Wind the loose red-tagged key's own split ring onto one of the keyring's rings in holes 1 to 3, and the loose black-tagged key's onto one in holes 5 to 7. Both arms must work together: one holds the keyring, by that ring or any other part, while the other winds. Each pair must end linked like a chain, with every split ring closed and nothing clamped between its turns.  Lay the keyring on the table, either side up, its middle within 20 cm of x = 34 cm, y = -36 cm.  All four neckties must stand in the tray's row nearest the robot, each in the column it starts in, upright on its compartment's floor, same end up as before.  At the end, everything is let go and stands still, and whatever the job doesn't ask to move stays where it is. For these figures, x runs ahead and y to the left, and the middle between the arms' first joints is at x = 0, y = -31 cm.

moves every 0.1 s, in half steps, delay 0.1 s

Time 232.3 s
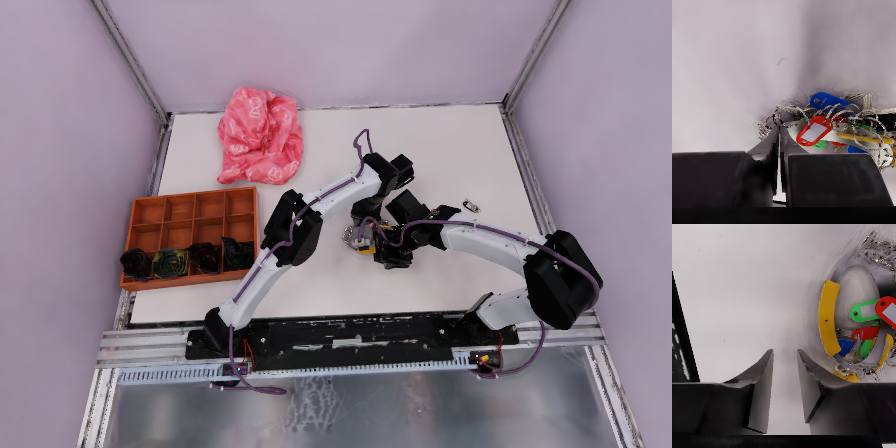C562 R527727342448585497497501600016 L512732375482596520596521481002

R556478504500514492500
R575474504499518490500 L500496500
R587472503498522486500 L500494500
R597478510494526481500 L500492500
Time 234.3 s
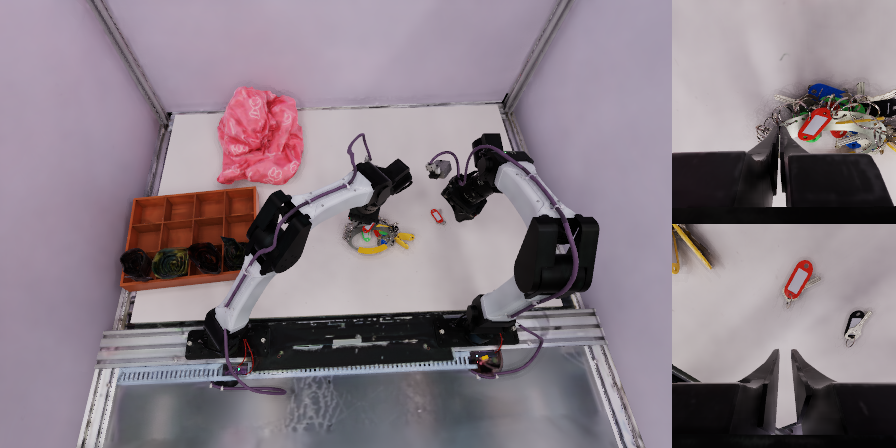C562 R579717372475595516562502579015 L512728374491593536597517482002

R566494524487528485500 L532454496522510483499
R571496526487530483500 L537448497523510480499
R572494524485530484500 L540446500527508477499
R571504533483532484500 L537448499530508476499
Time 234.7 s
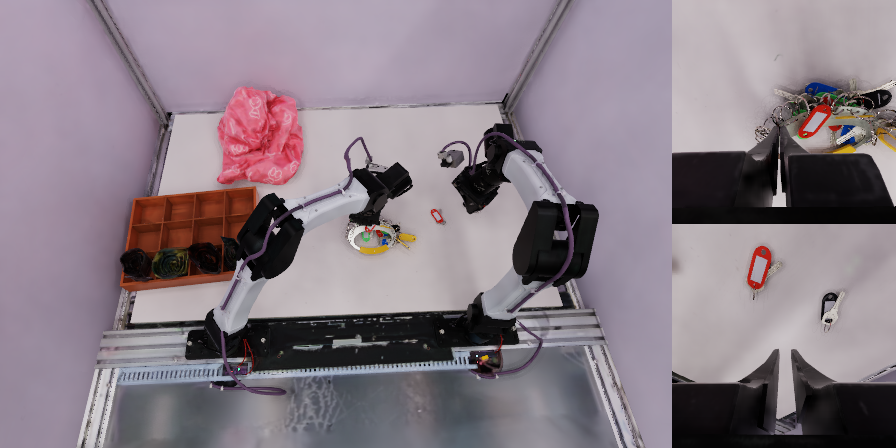C562 R587716379482597517571501571015 L513725373497590544597513481002

R569516533483534484500 L541442498534510473499
R553534523479534486500 L546438501535510471499
R542542521479534486500 L549438504537508470499
R534544517481530487500 L550440506538508467499
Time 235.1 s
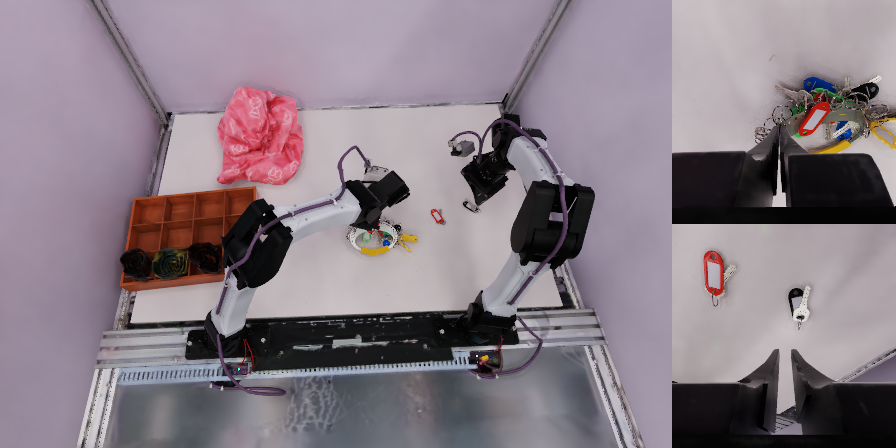C562 R594720385488598513580502560015 L515722372505583555598508479002

R533540513486526488500 L549442504538508467499
R528534508493518490500 L549444502538506466499
R526528509497514490500 L553440503539506465499
R523518508499510490500 L556440504541506462499
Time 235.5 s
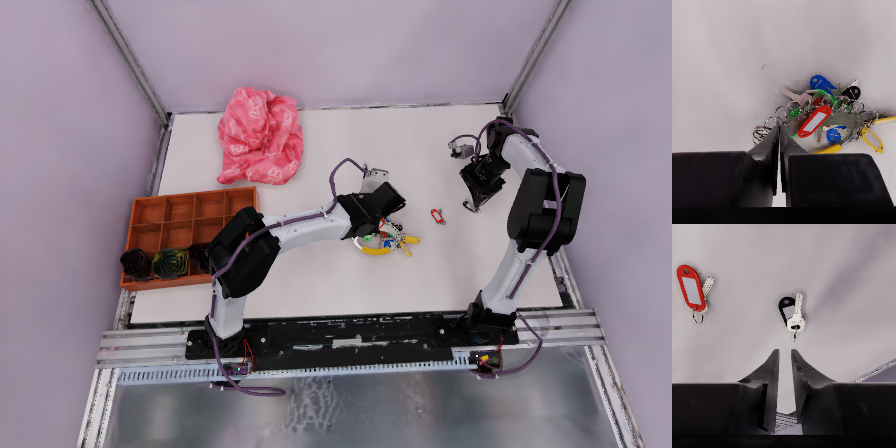C562 R596726387490599509584503554015 L517719371514573566598501478002

R521514500495508491500 L556440504541506462499
R519514494493506492500 L553442503540504461499
R518514490492506494500 L551442503538502461499
R516512491492506494500 L551444503538500459499
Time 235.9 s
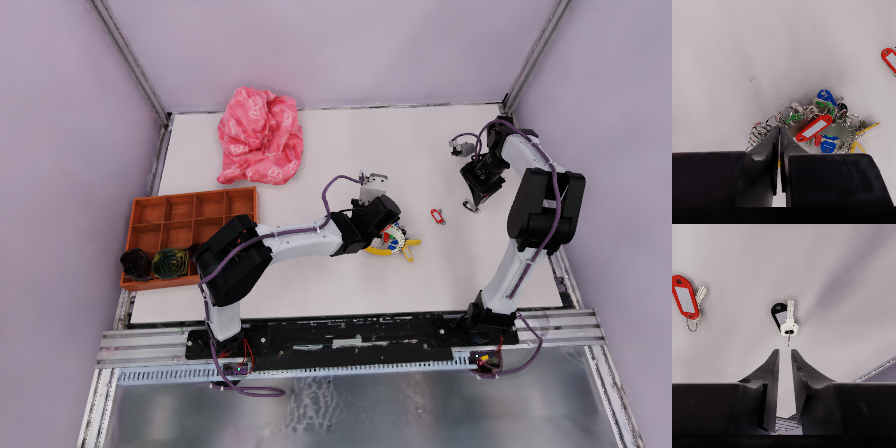C562 R596726388491599511585502553015 L520717370524559577597491477002

R516512491492506494500 L551446501538500461499
R514510491494506494500 L548450500538500459499
R510504493494504495500 L546452499538498461499
R505498496 L544454499536498460499
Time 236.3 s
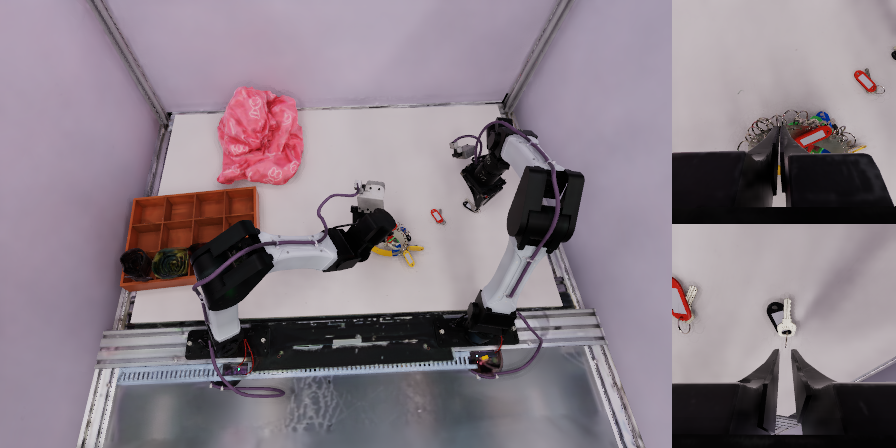C562 R598728387494599509586501551015 L523715370530543585595481476002

R501498498 L546456499536498460499
L546464499536496460499
L546468501535494458499
R499496498 L539474498525496467499
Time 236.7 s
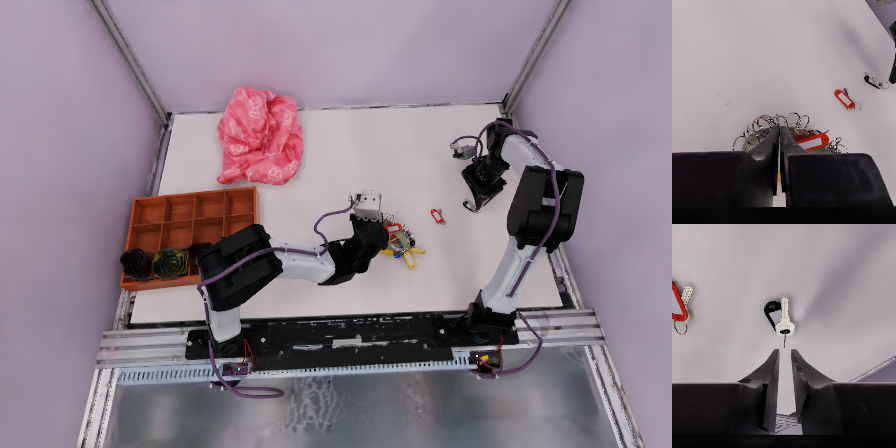C562 R598728387494599508586501550015 L527712370533524591592471475002

R500496500 L530478497516500478499
R501496502 L524482497509502487499
R499496502 L522486497506504492499
L522488495504504493499
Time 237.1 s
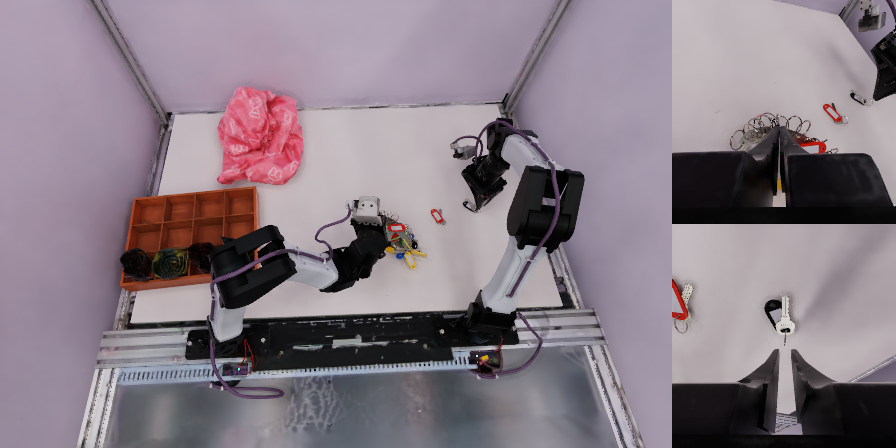C562 R598728387494600508586501550015 L528710370532517593591466475002

L522492495505504494499
L519494494503504495499
L517494495
L514496498
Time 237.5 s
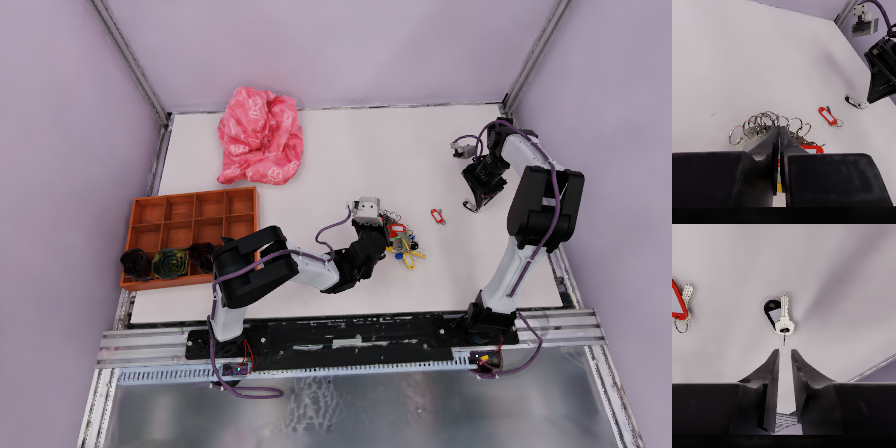C562 R598728387494600508586501550015 L529710369533514593590464474002

L510498499
L508498500
L504500501
hold
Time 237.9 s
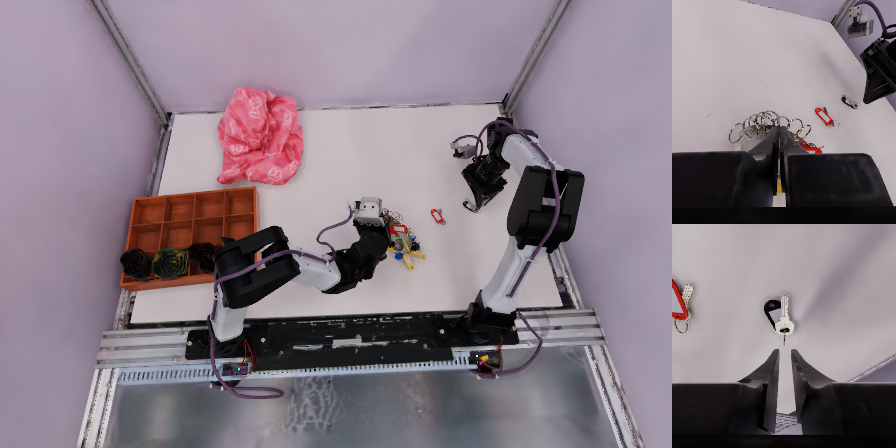C562 R598728387494600508586501550015 L530709369533514593589464474002

hold
hold
hold
hold
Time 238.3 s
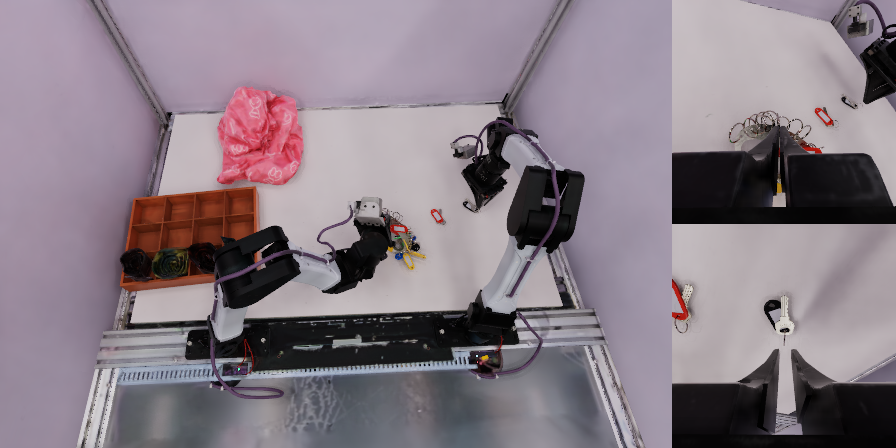C562 R598728387494600508586501550015 L530709370533514593589464474002

hold
hold
hold
hold
hold
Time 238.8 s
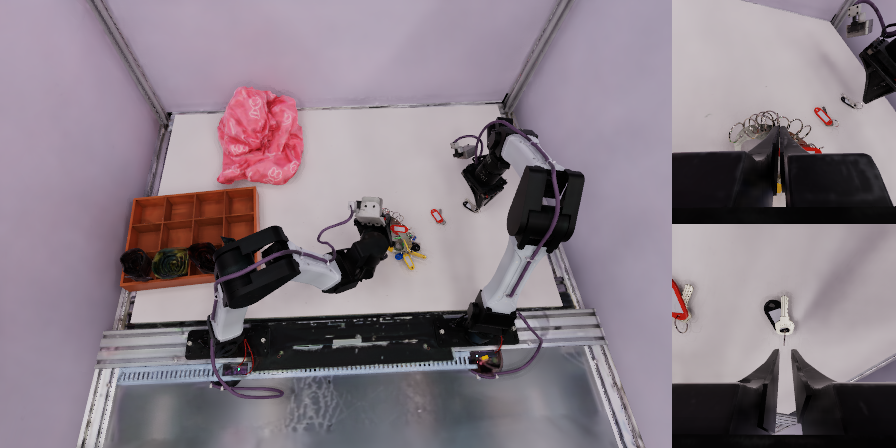C562 R598728387494600508586501550015 L530709369534514593589464473002

hold
hold
hold
hold
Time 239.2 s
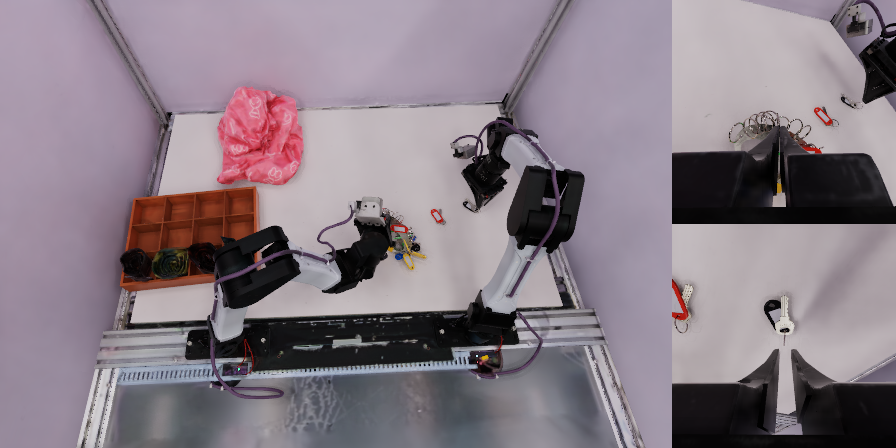C562 R598728387494600508586501550015 L530709369534514593589464473002

hold
hold
hold
hold
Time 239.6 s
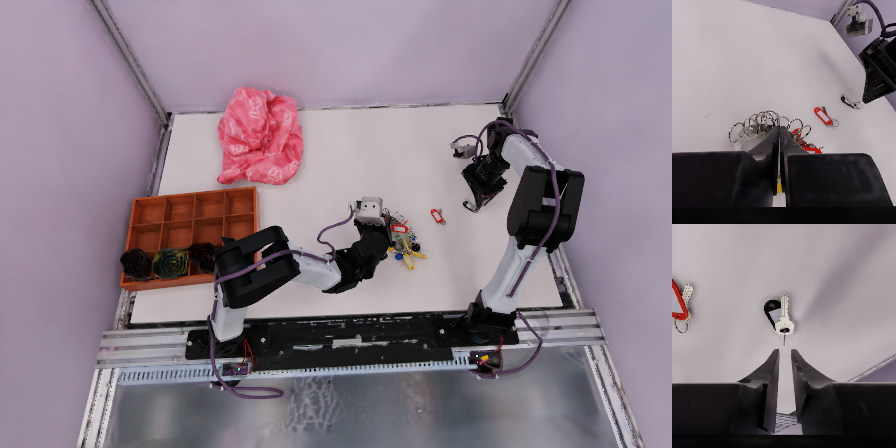C562 R598728387494600508586501550015 L530709369534514593589464473002

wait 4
R502504499501502498500
R501508498503504495500
R501510496505506494500
R502512493506510494500
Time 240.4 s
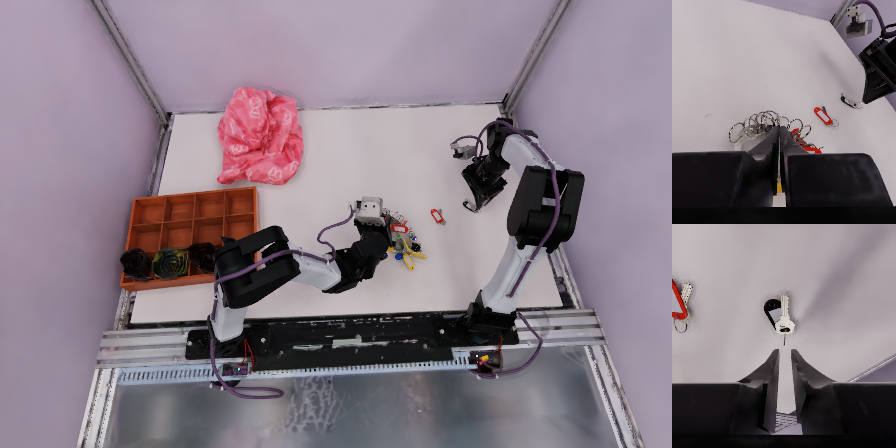C562 R598729386495600507587501550015 L530709369534514593589464473002

R502508501510510493500
R501502510512510492500
R500498515513508494500
R498500515511506495500
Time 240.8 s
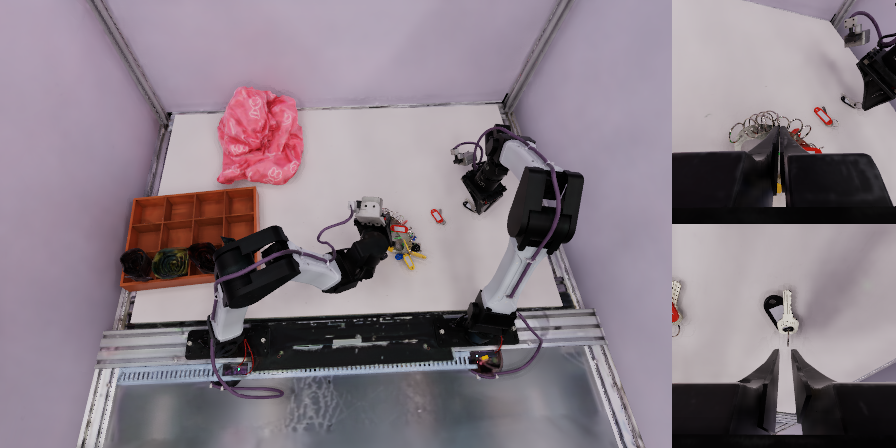C562 R599731384498600507589498546015 L530709369534514593589464473002

R498500513510504497500
R498500513510502497500
R495500512510502497500
R495502512508502498500
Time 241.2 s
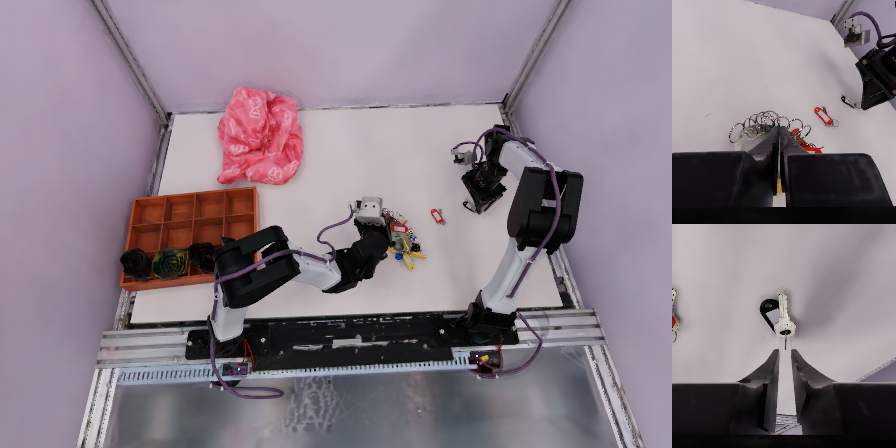C562 R599732385499600508589497546015 L530709370534514593589464473002

R495502512508502498500
R495502512508502500500
R497502511508502500500
R497500509506502498500
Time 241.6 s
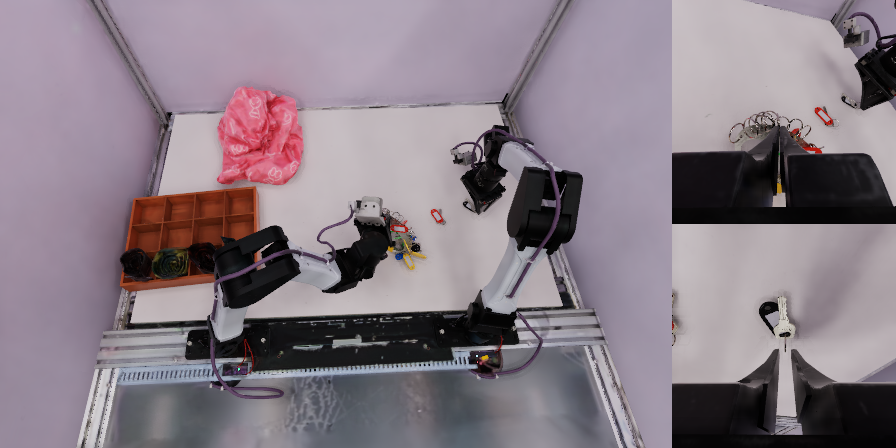C562 R599732385499600509589497545015 L530709370534514593589464473002

R497500509506502498500
R497498509506500498500
R495498510506500500500
R496498507
R497498505
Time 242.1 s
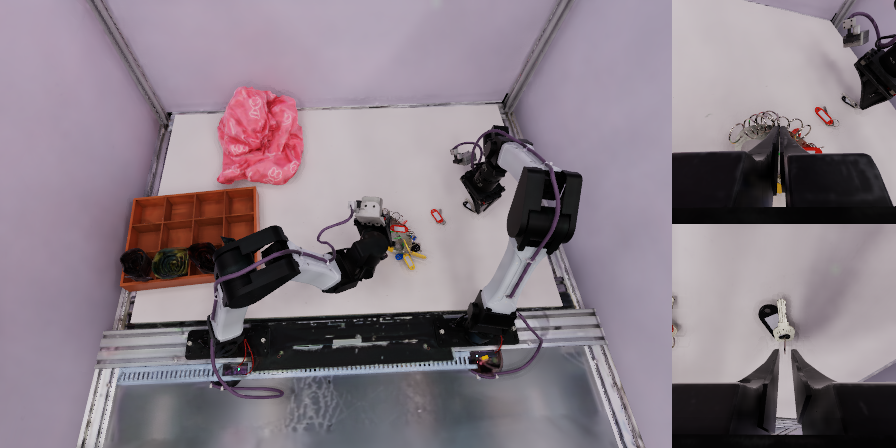C562 R599733386500600510589496545015 L530709370534515593589464473002

R497496505
R499496504
R499496502
hold
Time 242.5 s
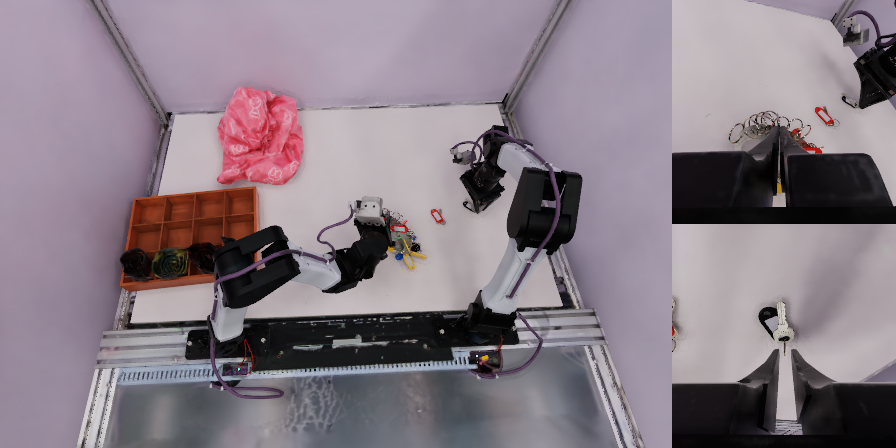C562 R599732386500599511589495545015 L530709370534515593589464473002

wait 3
R499502498
hold
hold
R499504498
R499504498
hold
hold
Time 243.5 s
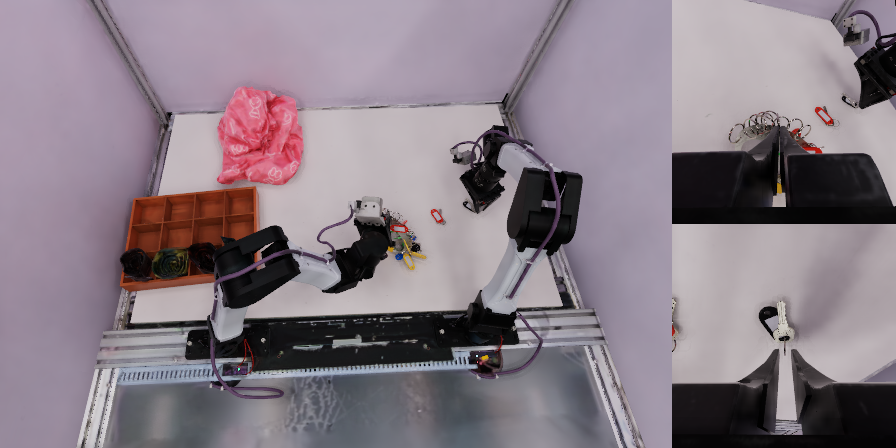C562 R599733386500599511589495545015 L530709370534515593589464473002

hold
hold
R500502500500500500485
R500500500500500500485
R500500500500500500491
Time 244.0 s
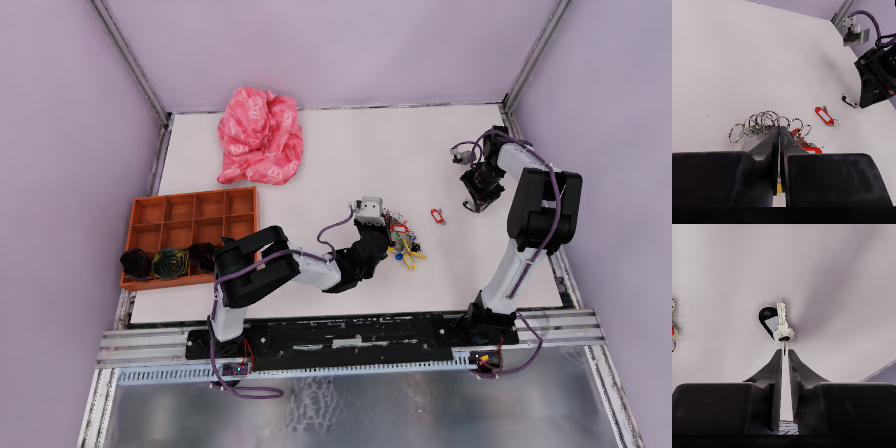C562 R599733386500599511589495545003 L530709370534515593589464473002

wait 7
R500498500
R498494501
R498490501
R499484502
R497476505
R496466507502498501498
R492442515510490514498
R488422522518482524498
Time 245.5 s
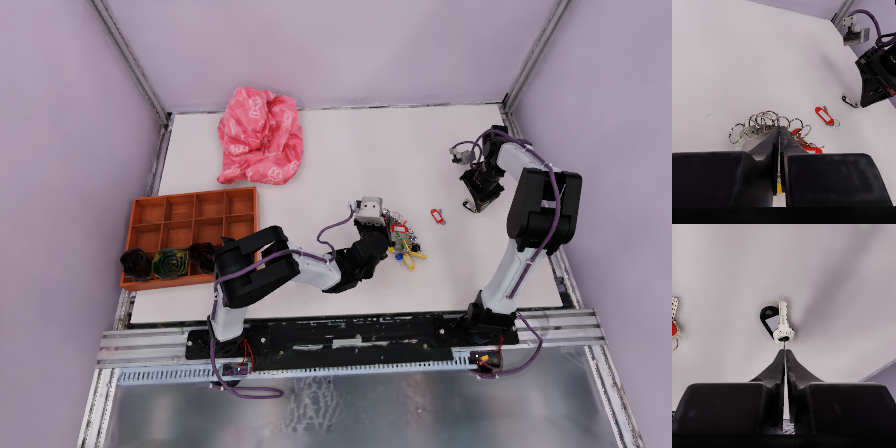C562 R598731386499599512589495546003 L530709370534515593589464473002

R485406527524474532498
R483402528528470537498
R467418516527466540498
R447434506525464540498
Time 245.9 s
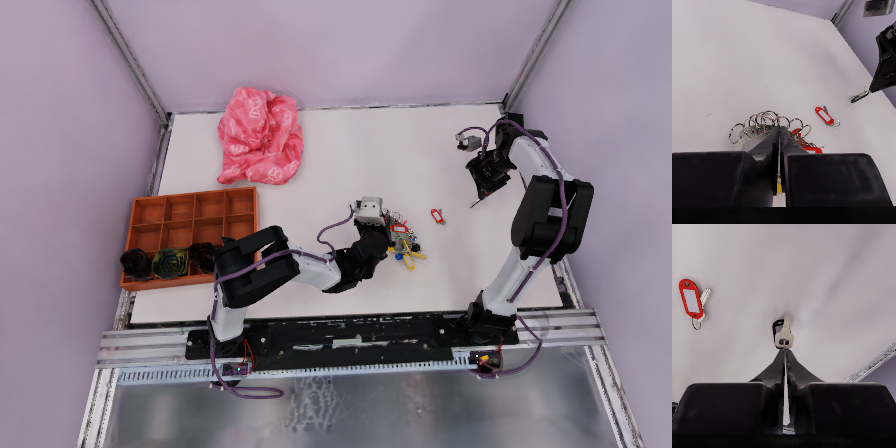C562 R596719391484596524584500554003 L530709370534515593589464473002

R422454497526462542498
R405466489528462544498
R397478483529462546498
R391480492531460545498
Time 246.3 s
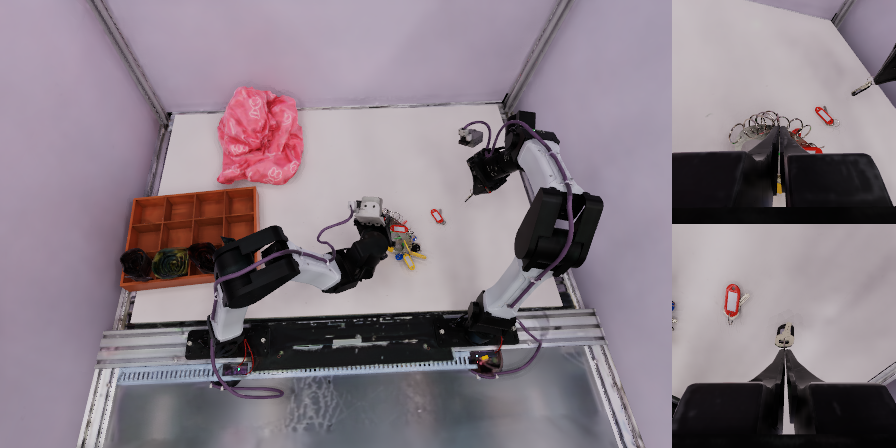C562 R586713387464588530575508565003 L530709370534515593589464473002

R387476501535460546498
R387474505537462545498
R388472503539462547498
R389468505539462547498
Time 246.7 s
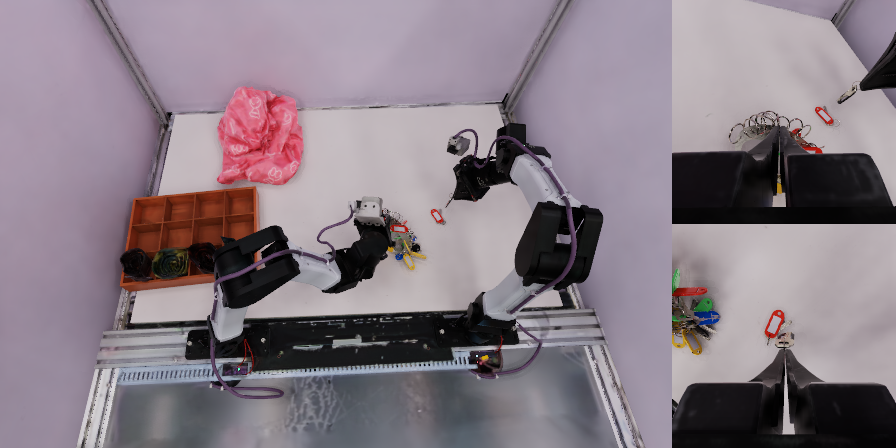C562 R572713384444576533562512577003 L530709370534515593590464473002

R390466504540462548498
R389464505540462548498
R392464502539464547498
R394462501539466547498
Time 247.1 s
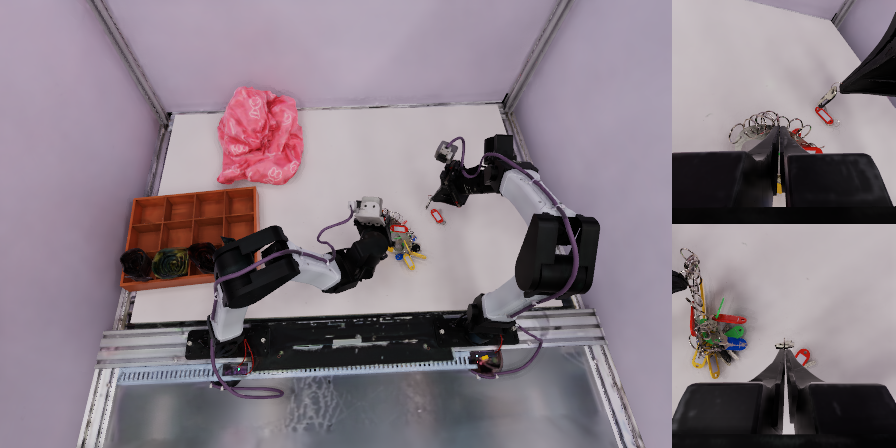C562 R557711382426559532547510588003 L530709370534515593590464473002

R404464502533472538498
R415468501526480532497
R423472501520484525498
R430476498517488522498
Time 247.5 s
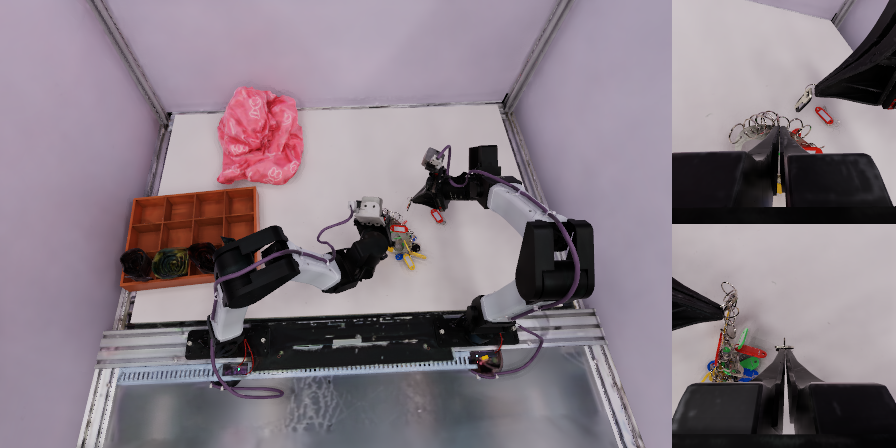C562 R544710380416546530536505593003 L530709370534515593590464473002

R449476503514492519498
R457478503511492515498
R463480503510494514498
R464484498509492514498
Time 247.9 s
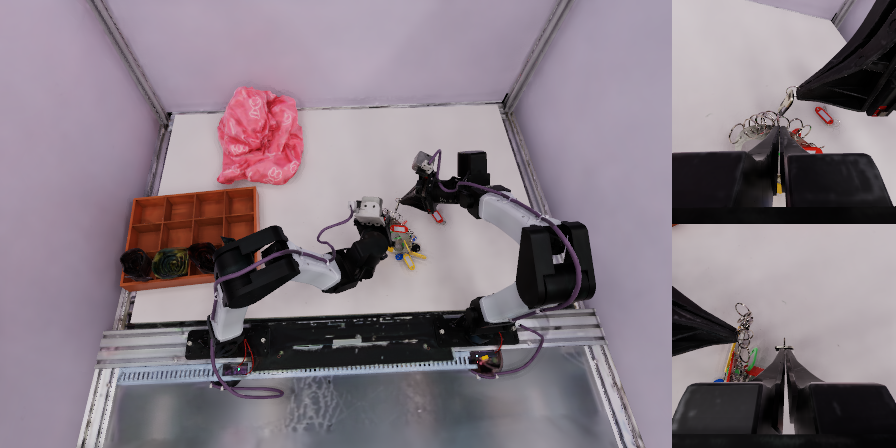C562 R538709380414541529534503594003 L530709370534515593590464473002

R468488497508492512498
R477488501507494510498
R483486499507496508498
R485488492504496507498
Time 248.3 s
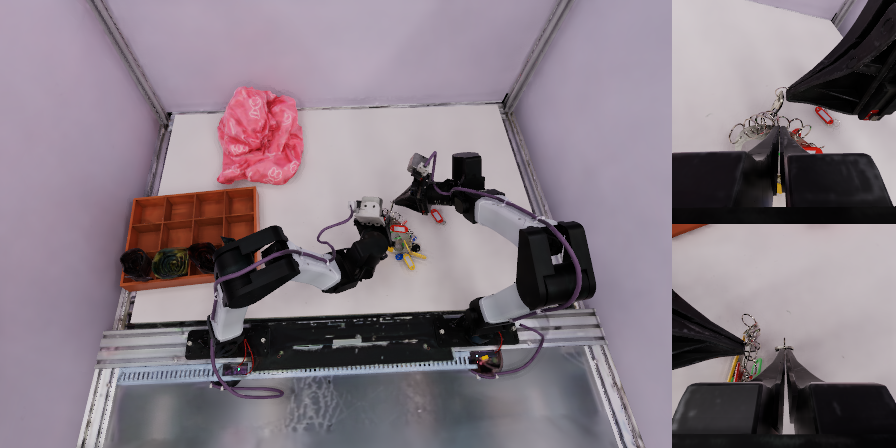C562 R534709379412538529532502595003 L530709370534515593590464473002

R486488488504496505498
R488488487504496505497
R491490492504498505498
R495494497
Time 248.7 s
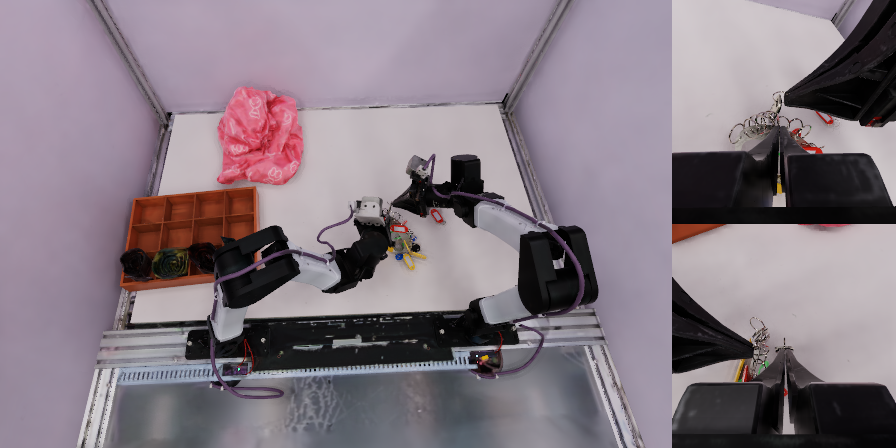C562 R533708376411537528531502595003 L530709370534515593590464473002

R494494502
R495494506
R495494506
R497496505
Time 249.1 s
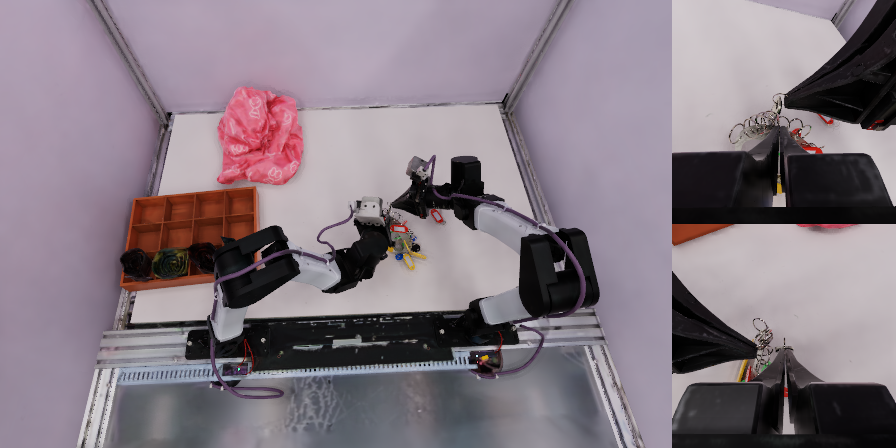C562 R533708376411536529532502595003 L530709370534515593590464473002

R497498503
hold
hold
R499502498
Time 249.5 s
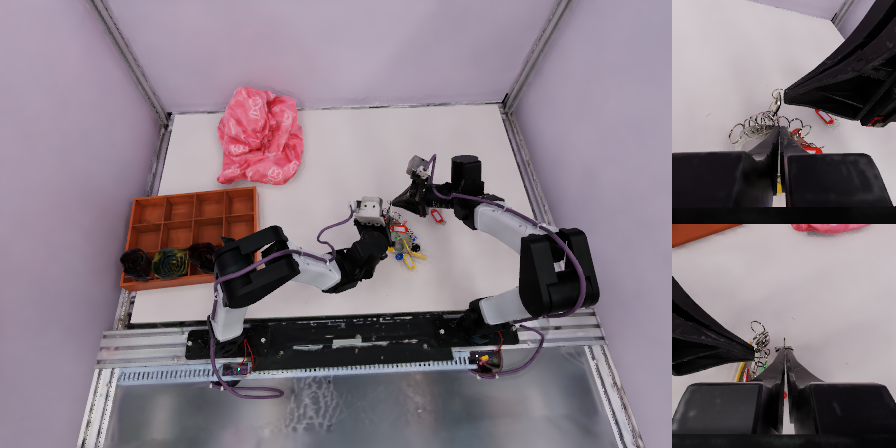C562 R533707377411535529532501595003 L530709370534515593590464473002

R499504496
R499504496
R499504498
R499504498
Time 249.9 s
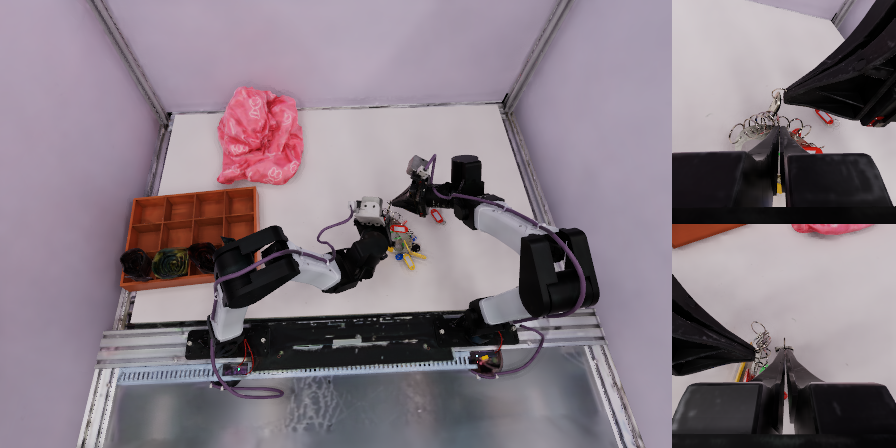C562 R532707377411534529531501595003 L530709370534515593590464473002

R500504500
hold
hold
hold
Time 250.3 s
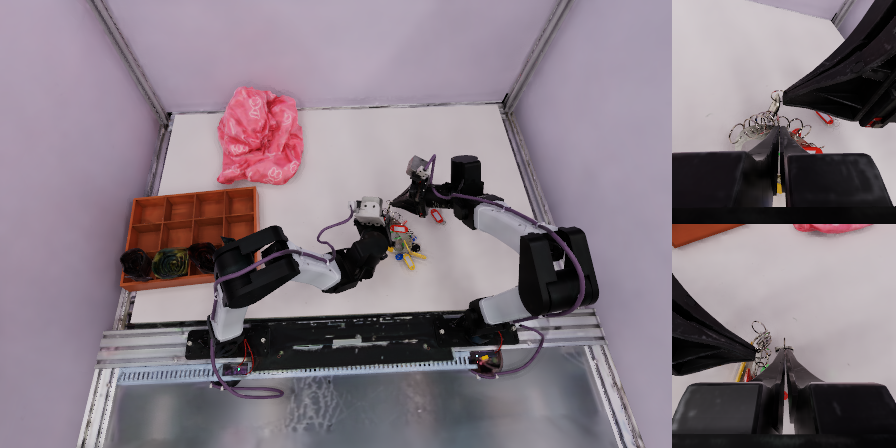C562 R532708377411535528531502595003 L530709370534515593590464473002

hold
R498502501
R496504501
R494506502
R492506502
R492506502
R494506502
R496506499
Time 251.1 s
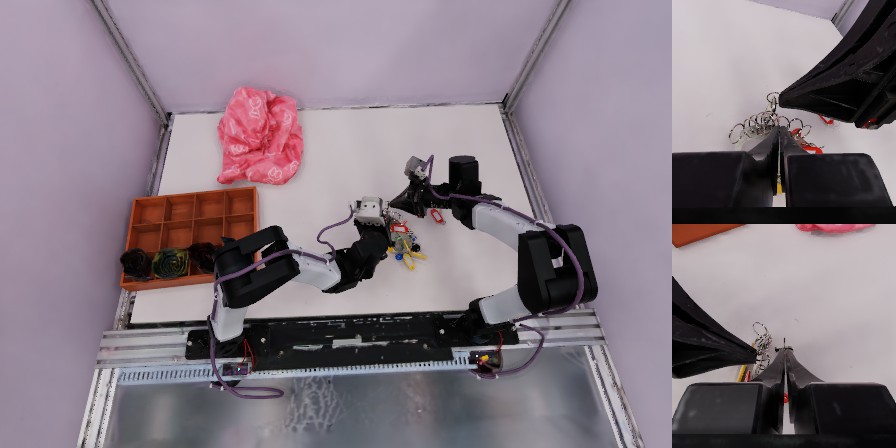C562 R531708377410534527530502595003 L530709370534515593590464473002

R497506497
R499504496
R499502496
R499500498
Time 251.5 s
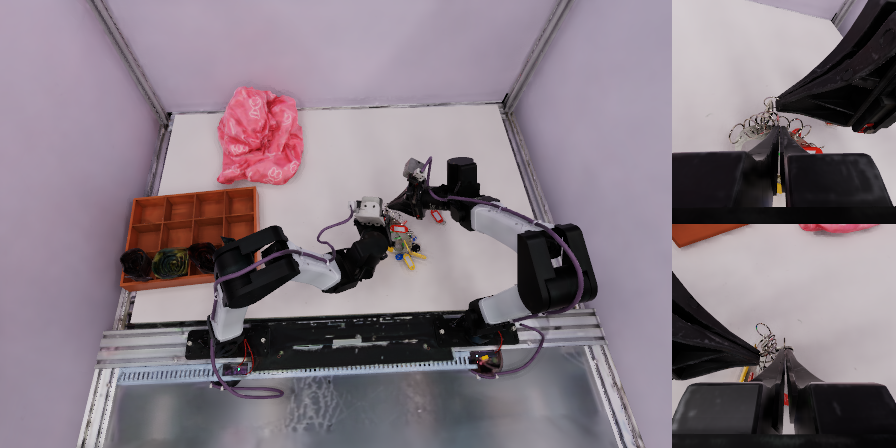C562 R530709375410535526529503596003 L530709370534515593590464473002

R499498498
R502496499
R502496501
R502496499
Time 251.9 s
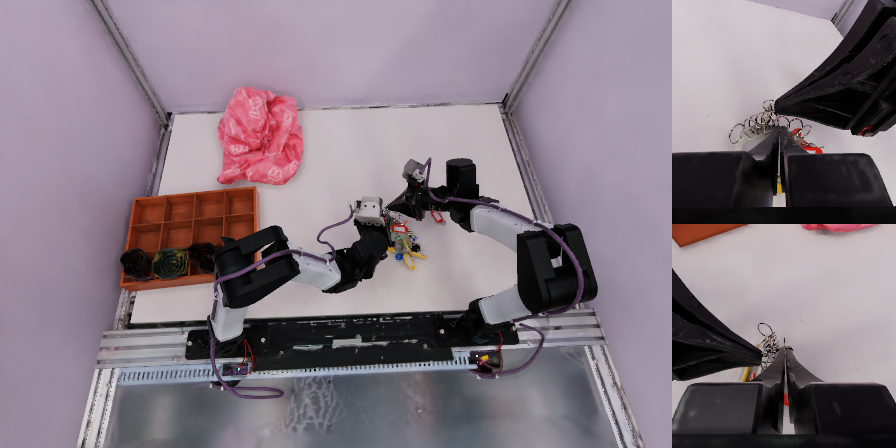C562 R530710375410534526529503596003 L530709370534515593590464473002

R502496499
R502496499
R502496501
R502496501
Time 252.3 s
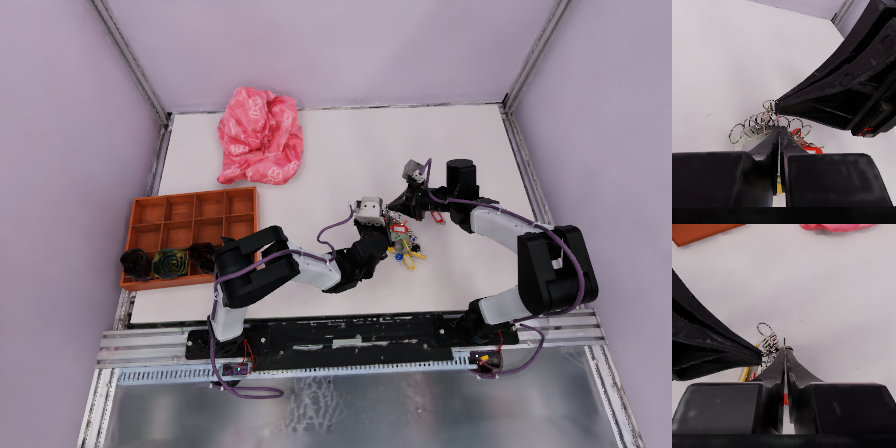C562 R530709375410535528530502595003 L530709370534515593590464473002

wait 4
R502500499
R504498499
R505498496
R505498496
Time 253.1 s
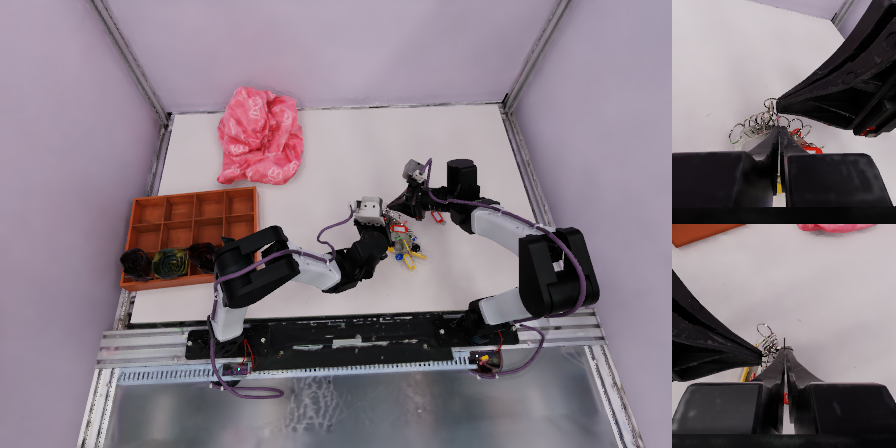C562 R530709375411534529531501595003 L530709370534515593589464473002

R505502494
R504504493
R504506493
R504506493
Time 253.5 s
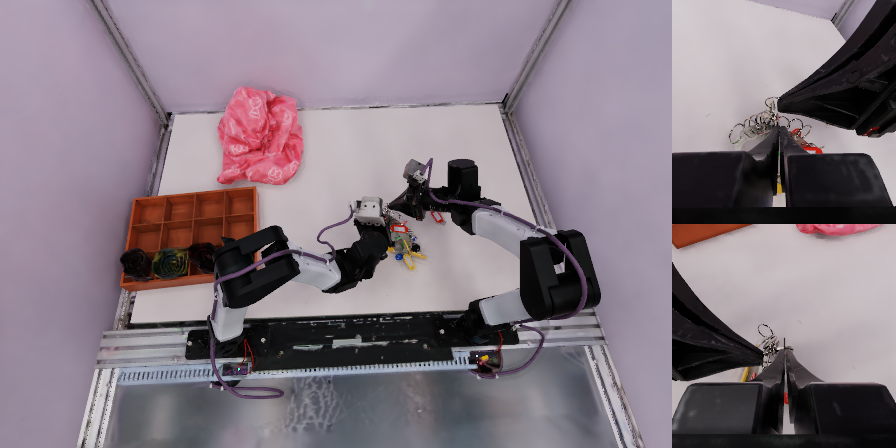C562 R531708375411534529531501595003 L530709370534515593589464473002

R502506493
R503506495
R503506495
R501504498
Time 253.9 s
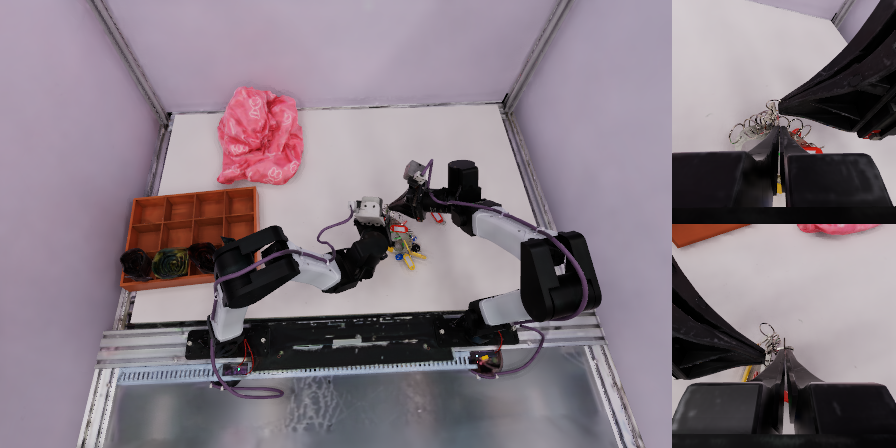C562 R531708374411534529531501595003 L530709369534515593589464473002

R501504498
R501504498
R501504498
R501504498
R501504498
R501504498
R501504498
R501504498
R501504498
R501504498
R501504498
R501504498
hold
R501504498
R501504496
R500504494
R500504494
R500504492
R500504492
R499504490
R497504490
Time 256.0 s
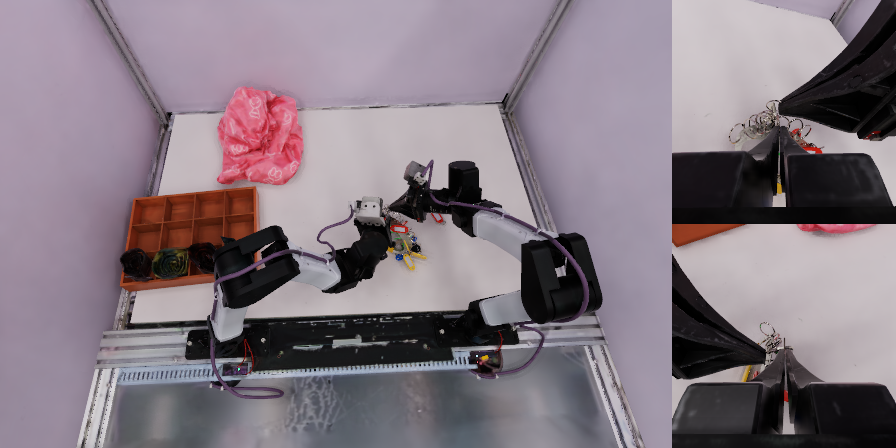C562 R531708374411535530532500595003 L530709369534515593589464473002

R497506490
R496504493
R496504493
R496506493
R496504493
R496504493
R498504492
R498504492
R498504492
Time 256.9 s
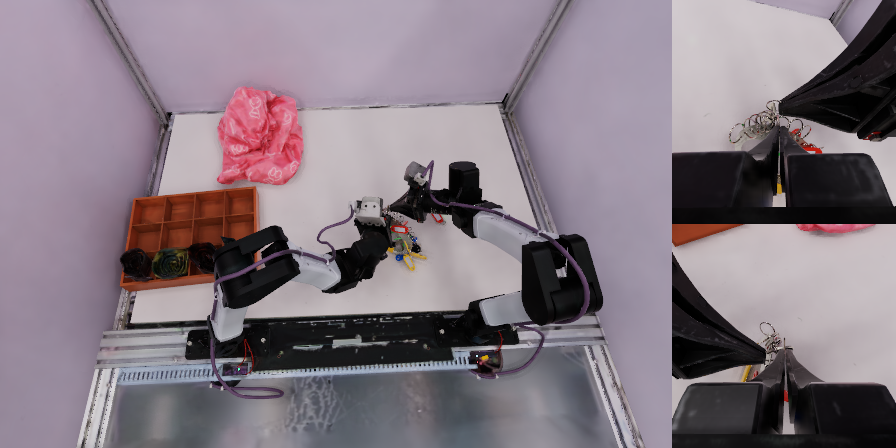C562 R531708374411535530532500595003 L531709369535515593589464472002

R498504492
R498504492
R498504492
R498504494
R498504494
R498504494
R498504494
R498504494
R499502498
R498502501
R499500504
R500500508
R500500508
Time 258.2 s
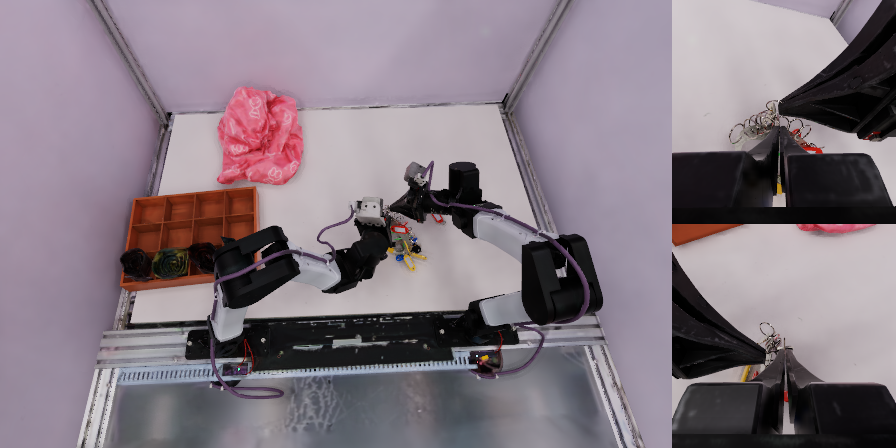C562 R531709374411535530532500595003 L531710369535515593589464472002

R503498510
R503496510
R505496509
R504496507 L501496502
